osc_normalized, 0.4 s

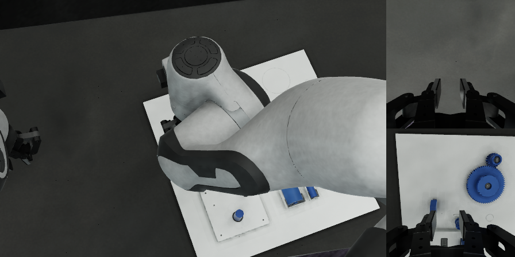R 467 -36 73, 2 -1 -100, 18 -98 1, 30. L 430 290 181, 0 0 -100, 18 -98 0, 26. Camera 157 26 1007, 31 -6 -95, -18 -98 0

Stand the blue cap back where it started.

[-0.027, -0.054, -0.103, 0.000, 0.000, 0.000, 0.29, 0.000, 0.000, 0.000, 0.000, 0.000, 0.000, 0.38]
